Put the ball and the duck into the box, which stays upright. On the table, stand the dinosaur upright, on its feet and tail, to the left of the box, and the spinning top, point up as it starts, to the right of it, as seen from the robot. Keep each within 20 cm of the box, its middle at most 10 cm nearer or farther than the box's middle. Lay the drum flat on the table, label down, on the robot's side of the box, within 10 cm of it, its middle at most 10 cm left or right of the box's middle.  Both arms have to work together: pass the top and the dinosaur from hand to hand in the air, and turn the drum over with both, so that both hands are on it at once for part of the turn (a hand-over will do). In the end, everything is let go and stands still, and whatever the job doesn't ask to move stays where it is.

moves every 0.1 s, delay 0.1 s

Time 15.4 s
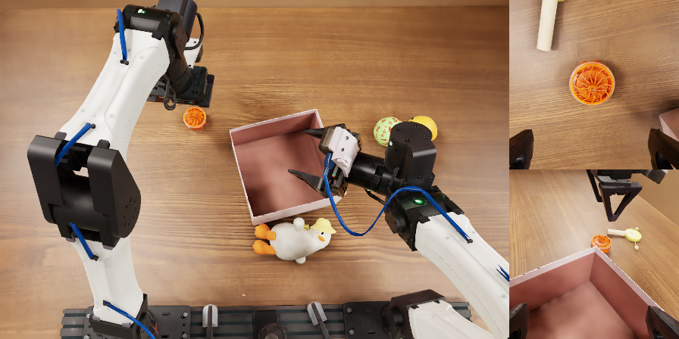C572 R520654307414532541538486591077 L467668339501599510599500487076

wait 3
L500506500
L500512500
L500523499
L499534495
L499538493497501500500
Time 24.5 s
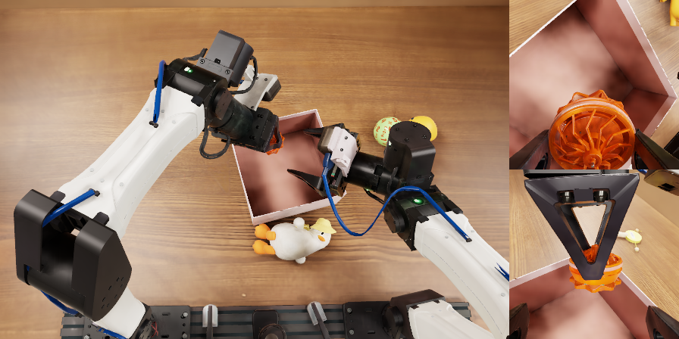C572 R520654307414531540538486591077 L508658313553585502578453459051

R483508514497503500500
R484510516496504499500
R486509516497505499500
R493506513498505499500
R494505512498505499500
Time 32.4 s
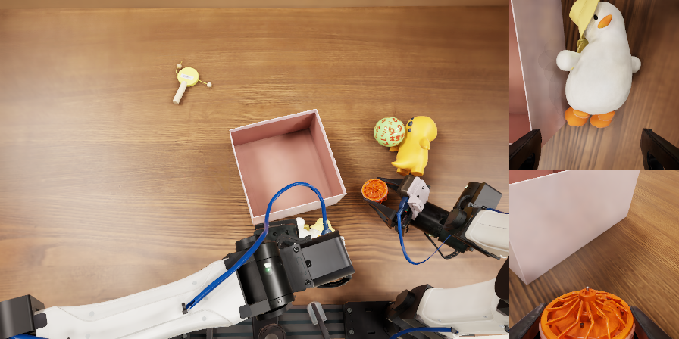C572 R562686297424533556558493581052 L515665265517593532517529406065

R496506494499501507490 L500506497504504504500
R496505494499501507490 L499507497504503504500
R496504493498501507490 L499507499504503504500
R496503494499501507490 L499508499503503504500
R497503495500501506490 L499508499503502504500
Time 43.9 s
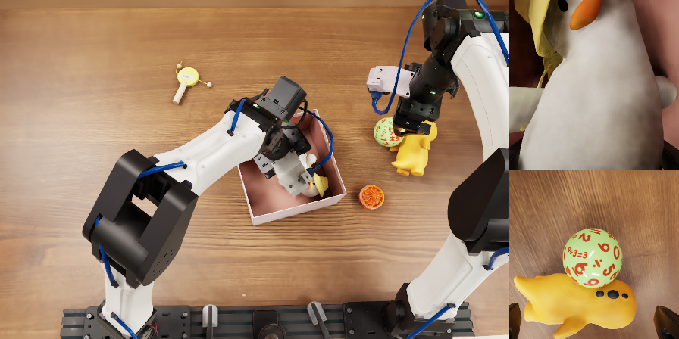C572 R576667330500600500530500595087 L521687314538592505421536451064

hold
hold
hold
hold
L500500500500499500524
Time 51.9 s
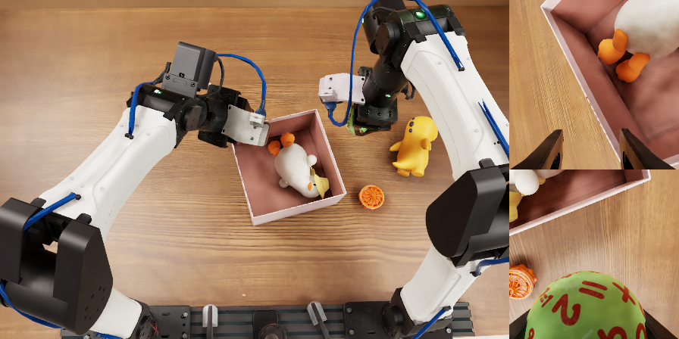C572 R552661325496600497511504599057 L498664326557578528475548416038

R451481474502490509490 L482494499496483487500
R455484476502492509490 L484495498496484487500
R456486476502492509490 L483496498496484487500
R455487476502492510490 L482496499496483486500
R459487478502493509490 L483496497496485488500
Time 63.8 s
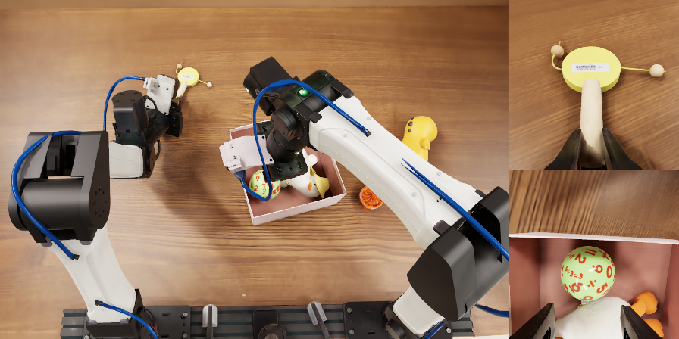C572 R506663301475596493471499596044 L456693355529550581594500466014

R505505494501498506500 L500452499503499497490
R502504494501496509500 L503441497502499494490
R501502492501496510500 L505431498503498492490
R500500492503495513500 L510424497502498488490
R499499492504494515500 L516422494500497484490
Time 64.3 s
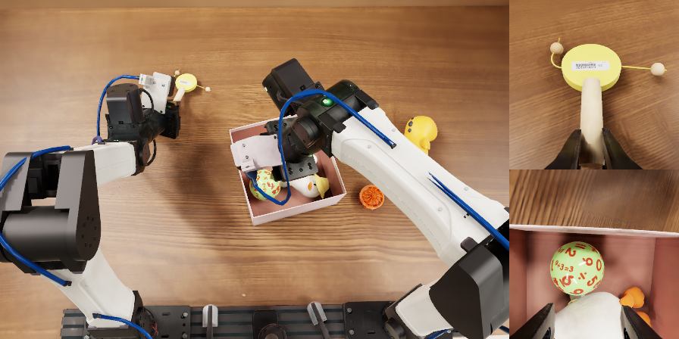C572 R508662302465594501471488595044 L456688349529561573595491470014

R499501491501494511500 L515429503506499486490
R498503490498495507500 L512436512511500489490
R496504491500494509500 L514441505506500487490
R498502493503494513500 L519438494500499483490
R499498492505494516500 L523426492500498479490
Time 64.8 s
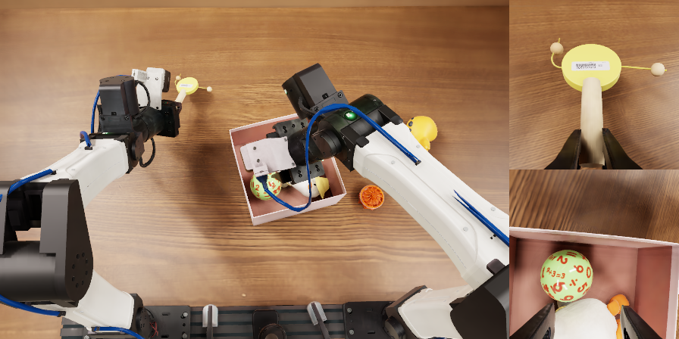C572 R508660302455589506469478593044 L459681344533566567594477476014

R498499491502494512500 L519428503506499483490
R498501489501493512500 L520431501505499482490
R498502491502493514500 L521438494500499480490
R500501490503493516500 L525435488498498478490
R499498489504492518500 L526430489499498476490
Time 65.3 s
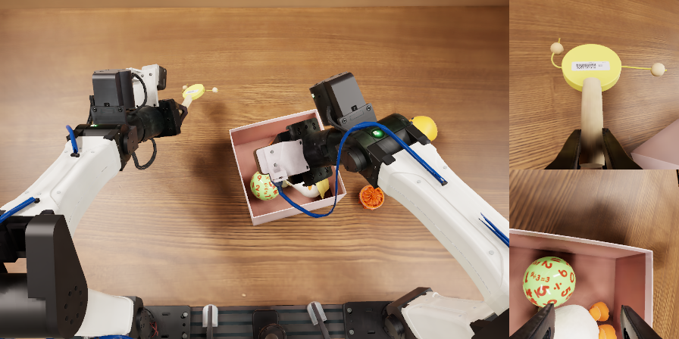C572 R509657304438577514471461588044 L464672336543571556588454490014

R498498488504491518500 L527430488498498475490
R498499488504491518500 L526434487497497475490
R499500487504491518500 L527437486497497475490
R499500486503491518500 L527439484497497475490
R499500486503490518500 L527441483496497475490
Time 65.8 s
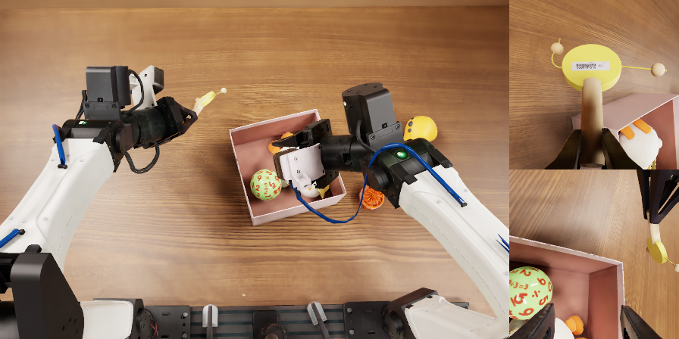C572 R511653304422559520478443579044 L472662327556568546574433508014

R499500486503490518500 L526443481495498474490
R500500485503490518500 L526447480494498474490
R500500485503490518500 L526450478494498474490
R500500484503490518500 L527455474492498474490
R501501484501490517500 L526462470490498474490
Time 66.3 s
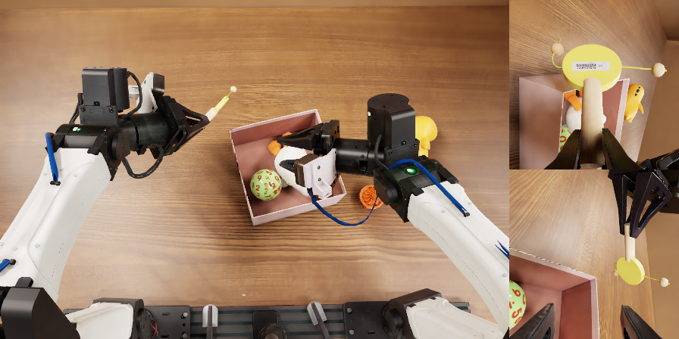C572 R512650305411539522486429569044 L478654321569560541555420524014

R501502483499491517500 L525467470489498474490
R501503484498491517500 L524470470489498475490
R502508484494490517500 L524472470489498475490
R502516485488491511500 L522474471490499476490
R501521485482493505500 L519477472489499478490
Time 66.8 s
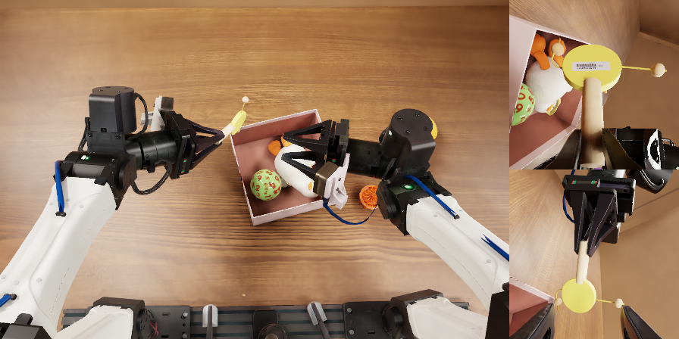C572 R513643305403511520500412548044 L486650312580547536531415542014

R499518488485495502500 L514478478493501483490
R499515491489496502500 L512479480494501485490
R499516492490497501500 L511480482497501487490
R500518493490497500500 L510480483498502488490
R500512495493498500500 L509480484499502489490
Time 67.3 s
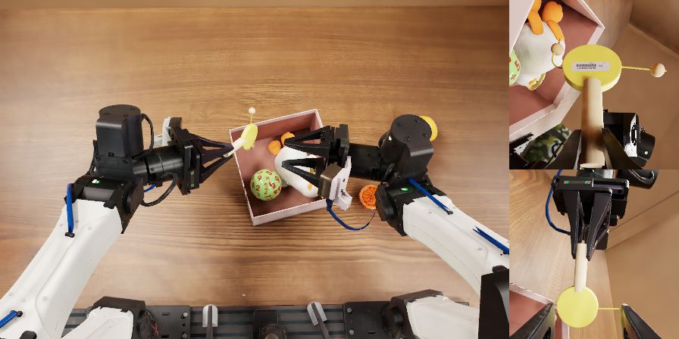C572 R513646302401508514502418557044 L491651305587537533513419557014

R500507497496499500500 L509480485500502490490
R500504498 L509480485501502490490
L508480486502503491490
L507481486501503492490
L507481487502503492490
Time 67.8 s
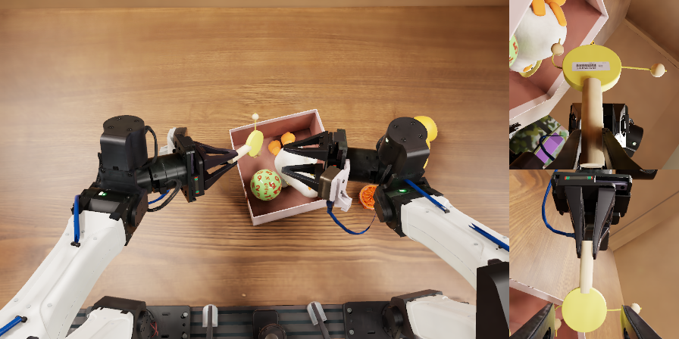C572 R513648301401509513501421561044 L493651303589532533505422562014

L506479488504503493490
L505479489504503494490
L504479491506503495490
L504479492507503495490
L504479492507504496490
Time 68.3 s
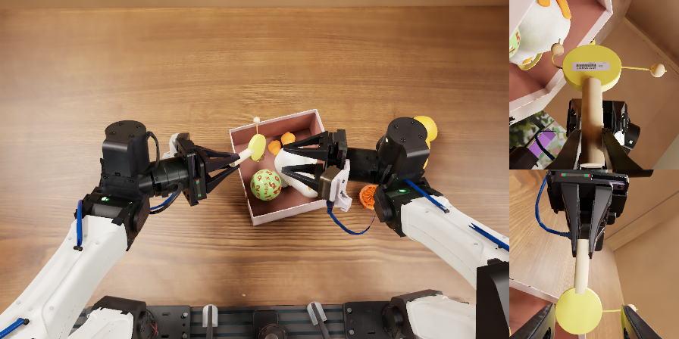C572 R513648301401509513501421561044 L494652301589530533502424565014

L504479492507504496490
L503482494506503497490
L502488496504502498490
L501495498
L500498500
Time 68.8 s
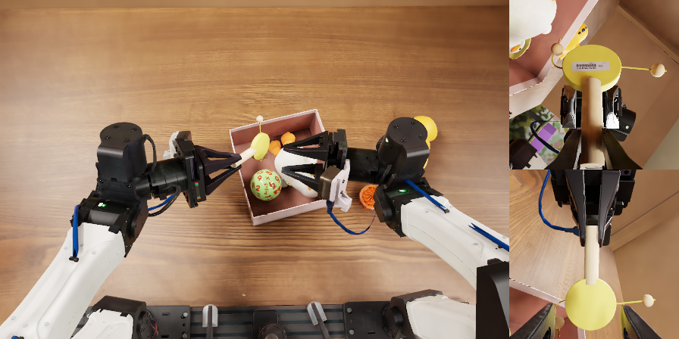C572 R513648301401509513501421561044 L495647299591526531501421561014

hold
hold
hold
R494500502501503500500
R489501503501505499500
R481503505499509499500
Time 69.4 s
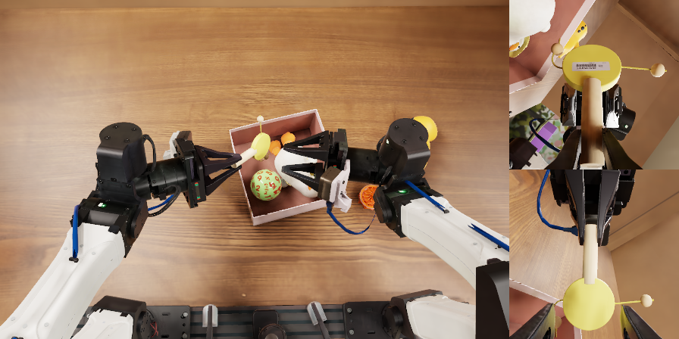C572 R513648301401508514501419559044 L495646299592525531501421561014

R476503507499512499500
R476504510498513499500
R478505513497513499500
R480504514497510499500
R482503513497508499500
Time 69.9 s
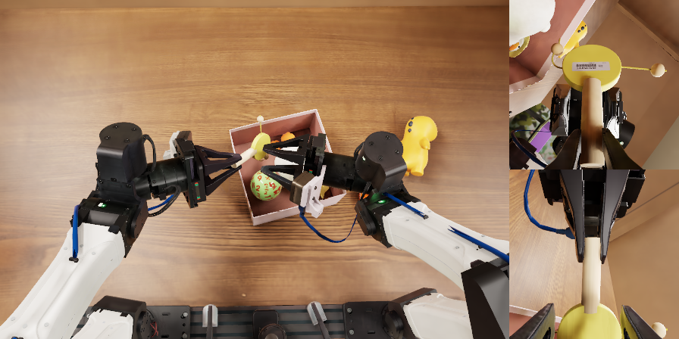C572 R503649301403509522505418557044 L495646299592525531501421561014

R487499511498506500500
R487493511500504501500
R487490511502503502500
R486489510502502502500
R486490509 L501498498
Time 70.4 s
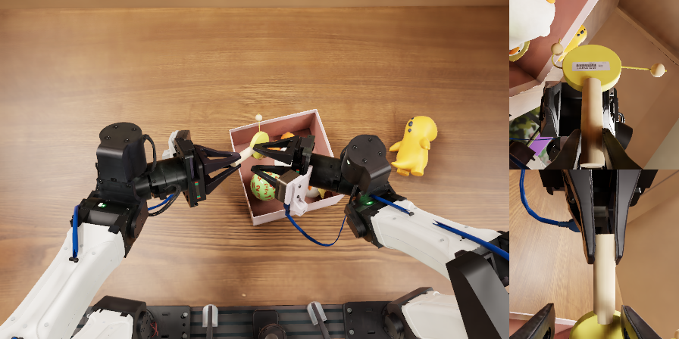C572 R500652303404512526506420559044 L494647300591526533501421561014

R487491509 L502498497
R490492509 L501498497
R490493509 L501498497
R490493508 L501498497
R490494508 L501498498
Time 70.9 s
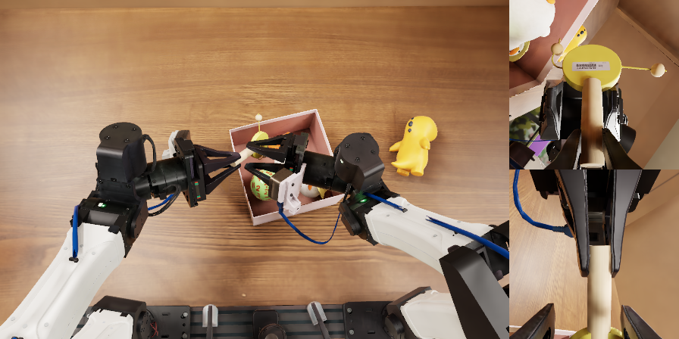C572 R497652304404510525506419558044 L494647300591526533501421561014

R490495508 L501498498
R491495508 L501498498
R492496508 L501499498
R494496507499503500500 L501499499
R494496507499503500500 L501499499
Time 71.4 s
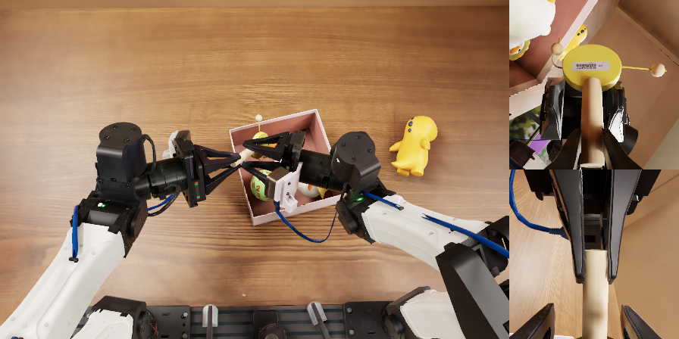C572 R496651304404510525507418557044 L494647300591526532501421561014

R494496507499503500500 L501499499
R494496507 L501499499
R496497506
R498498504
R499498503
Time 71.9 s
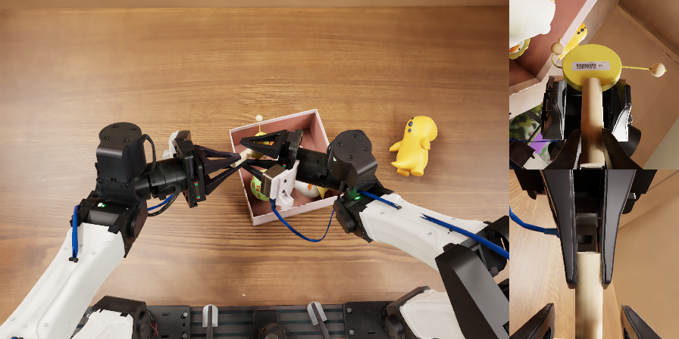C572 R494651305404510527507419558044 L494647300591526532501421561014

R499498502
R500498502
R500498501
hold
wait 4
R500499501500500501460
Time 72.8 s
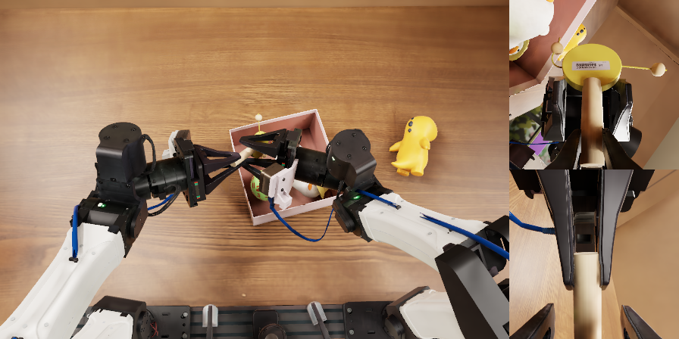C572 R494650306404511528508419558044 L494647300591526532501420560014

R500499501500500501460
R500499501500500500460
R500499500500500500460
R500499500500500500460
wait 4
R502496498501502499514
R503492495501505497506
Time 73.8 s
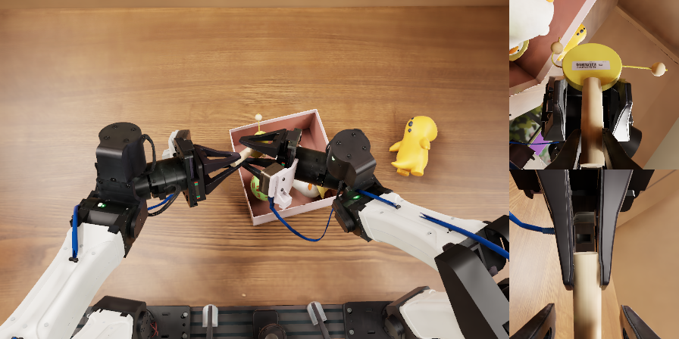C572 R494650306404511528508419558043 L494647300591526532501420560014

R503490494502508495500
R502485492505509495500 L496503506500496502490
R501490493505507496500 L494505510500494503490
R501495494505504496500 L494507511500493503490
R501496493505501498500 L494508511500493504490
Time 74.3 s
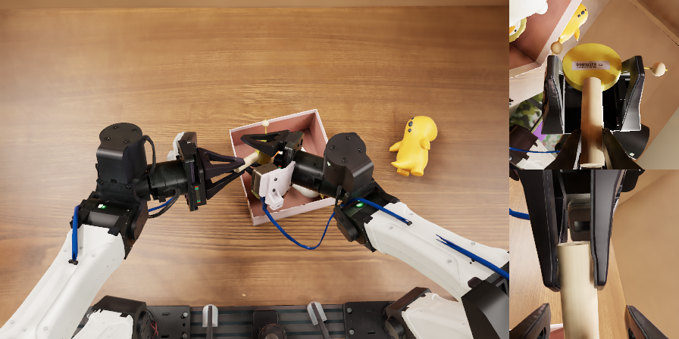C572 R495650306410520539509422561049 L496644297594522526502420560014

R501495492505499499500 L495508511499493504490
R501495492504498500500 L495507510499494503490
R501495491504497500500 L496507509499495503490
R501494490504496500500 L496506509499495503490
R500494490505496500500 L496506508499495503490
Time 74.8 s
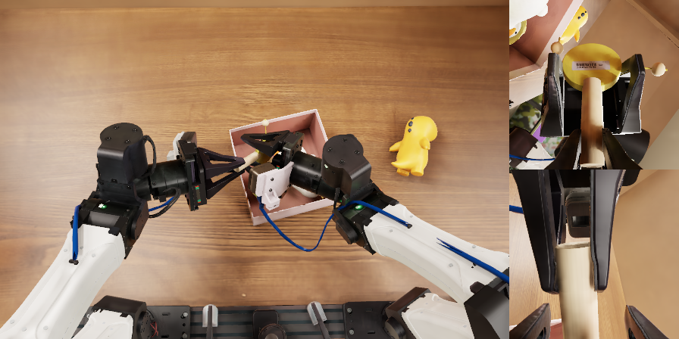C572 R495651307412522542510421561049 L496645297594523526502420560014

R500493490504496501500 L496505508500495502490
R500494491503496501500 L496505507500495502490
R499495492502496501500 L496505507499495502490
R498498492501496501500 L496507507498495503490
R498498492501496501500 L496507507498495503490
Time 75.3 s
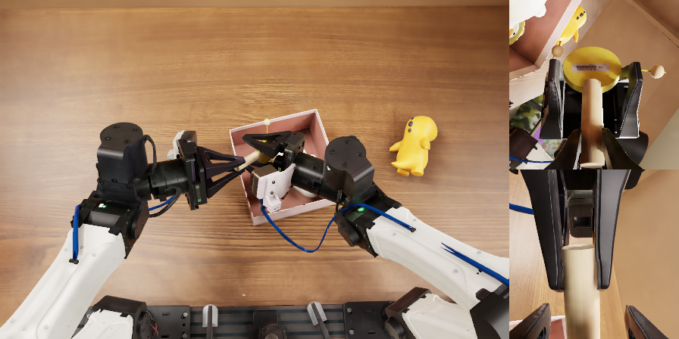C572 R495650306412521543509419558049 L496644297594522527502419559014

R497498493500496501500 L496506507499495502490
R497498495500496501500 L496506507499495502490
R497498495500497501500 L496506507499495502490
R497499496499497501500 L496506506499496502490
R501508503497502499500 L501499495
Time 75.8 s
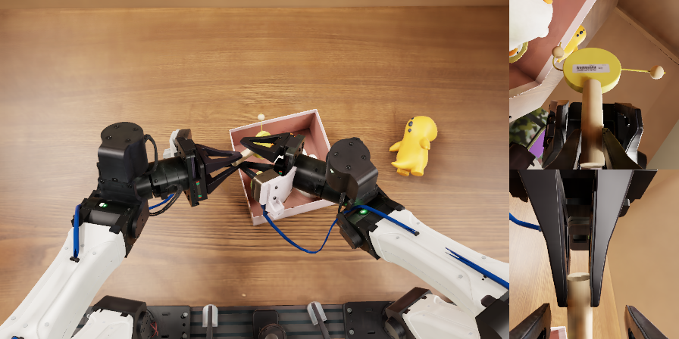C572 R494647303409517538508417556049 L495647301590527534501420560014

R502512507497504498500 L504495491499506497490
R502511508497504498500 L504495490499506497490
R503511507497504498500 L504495490500506497490
R503508507498504498500 L504494492501505497490
R503505505498504499500 L503495494501504498490
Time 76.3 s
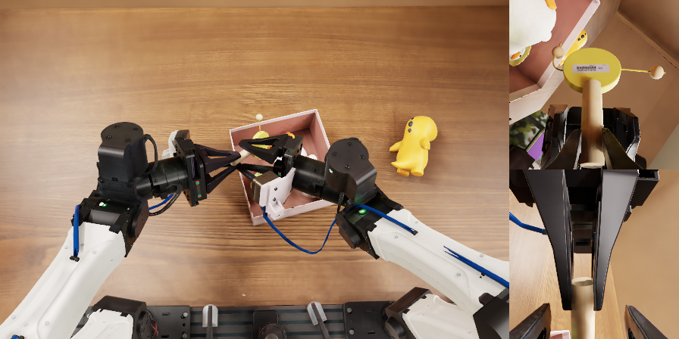C572 R494648303409518537507418557049 L494647300590527533501421561014

R502504504498503499500 L502496496501503498490
R501504503 L501497497
R501503501 L500498499
hold
hold
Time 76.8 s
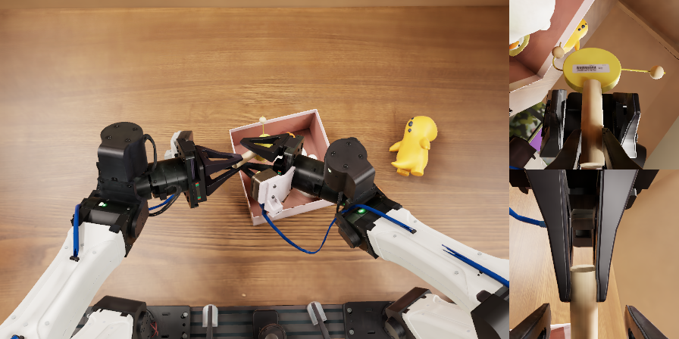C572 R495649304410519539508419558049 L495646299592525530502421561014

hold
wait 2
R501499499
R501498499
R502498498
R503497497
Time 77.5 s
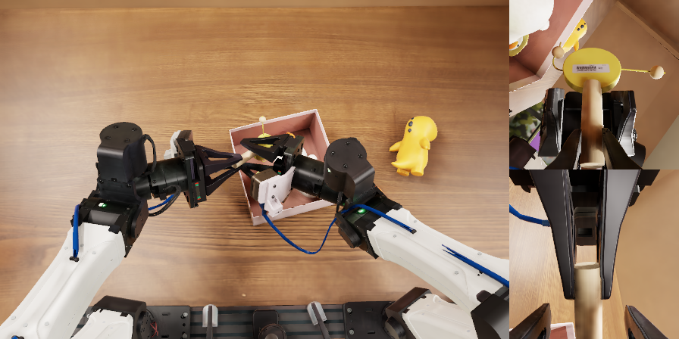C572 R495650304410520539507419559049 L495646299592525530502420560014

R504496496
R505495496
R504494497
R503495499
R503496499
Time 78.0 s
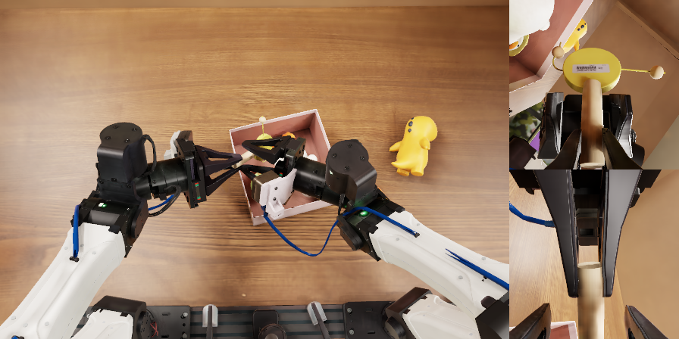C572 R495650303410520539507419559049 L495646299592525530502420560014

R503497499
R503497499
R502497500
R501497499
R500498499
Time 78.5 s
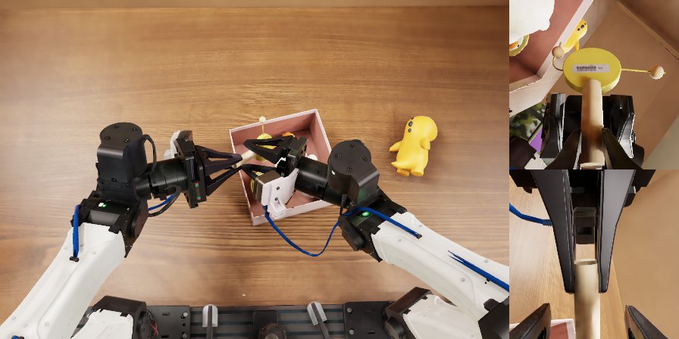C572 R496649303411520540508419558049 L495646299592525530502420560014

hold
hold
hold
R500500500501499500460
R500500500501500500460
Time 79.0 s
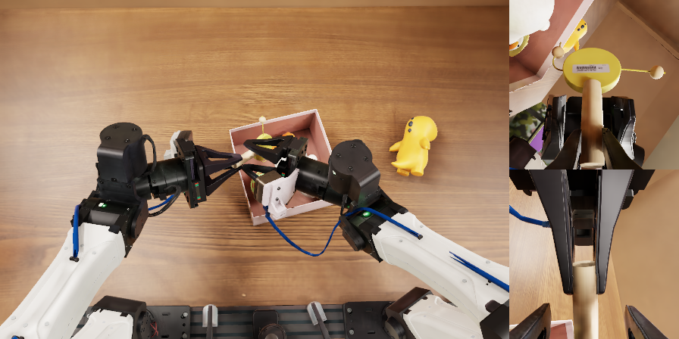C572 R496649303410520539508419558038 L495646299592525531502420560014

R499500500501500500475
R499500501501500500487
R500500501500500500487
R500500501500500500487
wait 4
L500500500499500500520
L500500500499500500520
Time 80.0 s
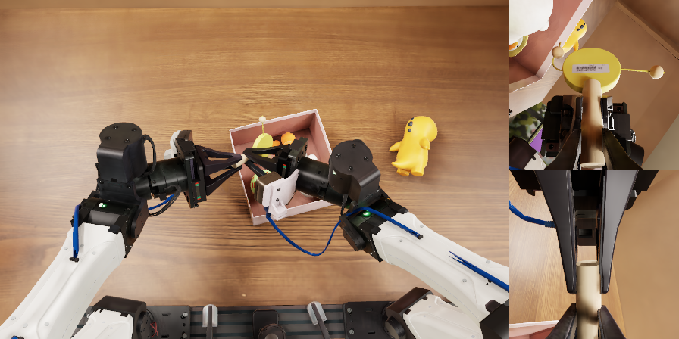C572 R496649303410520539507419558014 L495646299592525531501420560016

L500500500500500500515
hold
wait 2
L493494501501499500500
L486488501503499500500
R498495501501500501490 L479485497504500500500
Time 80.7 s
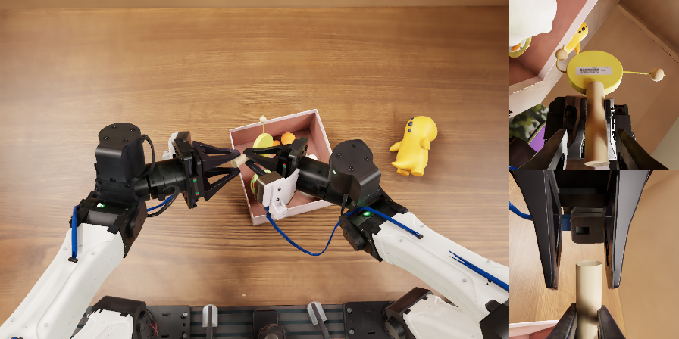C572 R496649303410520539507419558014 L493647299591526532501421562033

R497490503 L477481493506503500500
R505481493499502499490 L482480495511506500500
R513473483496504497490 L488481498516510501500
R512466485500504499490 L495484500515510500500
R513476485501505499490 L500486502517510501500
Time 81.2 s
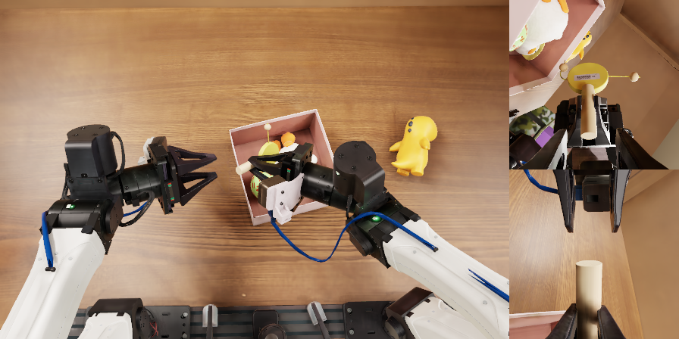C572 R499648299411527538504423564014 L484646297590529533503421561033

R516499482495506495490 L503489503516510501500
R520511475492507493490 L503490504515509501500
R514509481495505495490 L502490504512507500500
R515514480493506494490 L502490505513508501500
R519520476490508491490 L502490506514509501500
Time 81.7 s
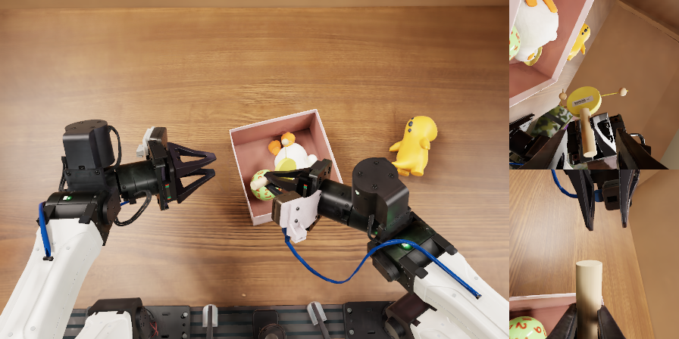C572 R506647291416536540503429570014 L484645297592527529510413548033

R518518476491507492490 L501491506514508501500
R518516478491509491490 L501490506516509502500
R520522476488510489490 L501490507518510502500
R515516483492508492490 L501490507516509501500
R515515486492509492490 L501490507518509502500
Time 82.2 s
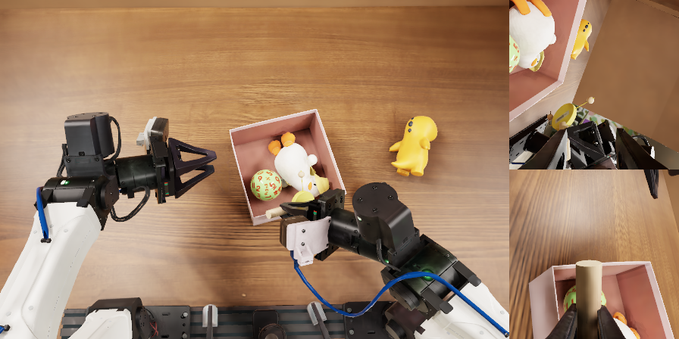C572 R513655280425554538500443582014 L484645299593527525518408534033

R517523481487510489490 L501490508519510502500
R517526479485511487490 L501489510522511503500
R516522483486512488490 L501490510524511503500
R513520487486513488490 L501490510525512503500
R511518489486513488490 L501490511524512503500
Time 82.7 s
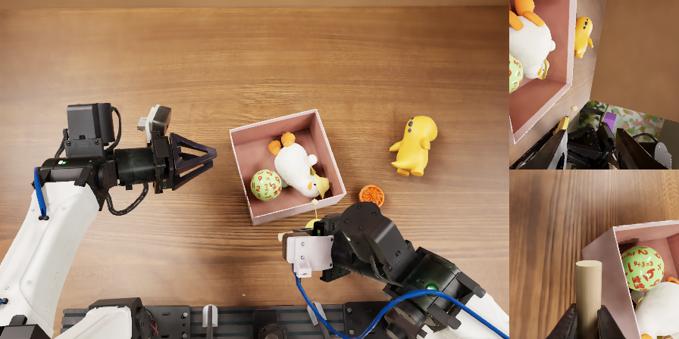C572 R520667270439573530501462593014 L484645300594529520526405514033

R506517493486513487490 L500490512525512502500
R504517495486513487490 L500490512526511502500
R499517500486512488490 L500491512526511502500
R497518502486512488490 L501491511525511502500
R494518504489509490490 L501491512525512503500
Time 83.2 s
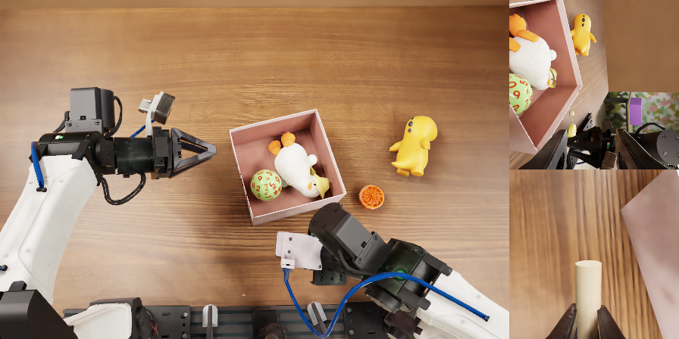C572 R522678266459590517509486598014 L483644303594530515532406487033

R494518504492507492490 L501492512524511503500
R494515504497504496490 L500493513525511503500
R494513504 L500494512524511503500
R497508502 L501496511519508502500
R502511498 L501496511519508503500
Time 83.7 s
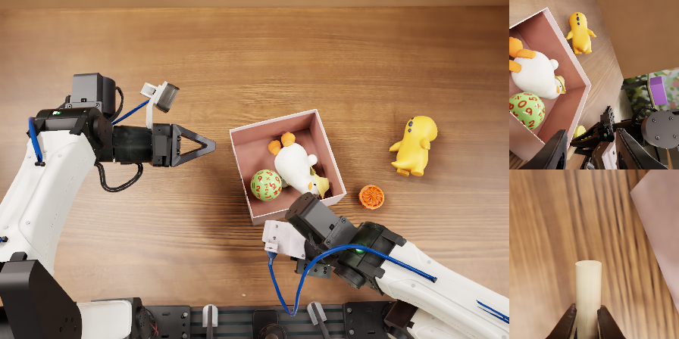C572 R520685267467594510517495598014 L483643305594532511533414461033

R504515496500499497490 L501496510517508503500
R505515496500499497490 L501497510515507502500
R505514495500498497490 L501498510515507502500
R505513495500498497490 L501497510515508503500
R504511496500498497490 L501497510514507502500
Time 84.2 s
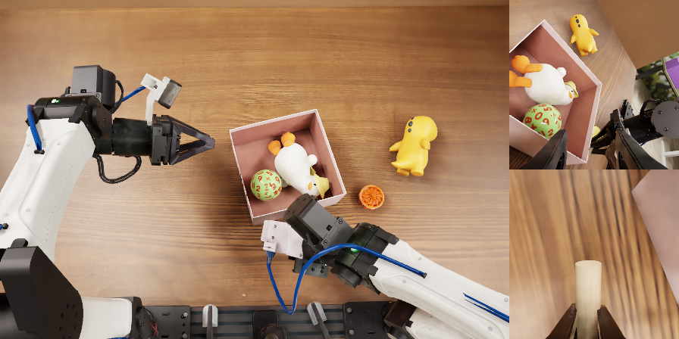C572 R519689268467594510518495598014 L483642307594534509533423445033

R504510496501498497490 L502497510515507502500
R504509496501498497490 L502498509514507502500
R505510495501498497490 L502497509512506502500
R505510495501498497490 L502498508509505501500
R505508496501498497490 L502498506506504500500
